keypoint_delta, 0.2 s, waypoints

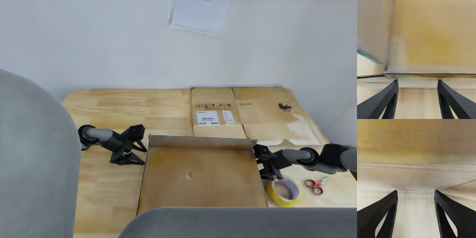R 270 597 309, -70 72 1, 1 -1 100, 45. L -114 518 318, 70 71 -2, -3 0 -100, 46. Base. Camera 632, 1 72 69, 100 -1 0

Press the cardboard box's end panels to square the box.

R501500500500500495499499504 L498500500500500505500500496 B500500500
